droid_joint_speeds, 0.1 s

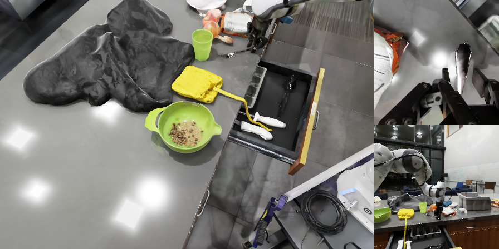R joints -8 37 6 -95 5 133 -90, 686 -23 13, 1 10 -99, -99 13 0, 33. Camera 55 621 763, 46 -23 -86, -46 -89 -1

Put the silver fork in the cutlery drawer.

[0.00, 0.00, 0.00, 0.00, 0.00, 0.00, 0.00, 0.65]
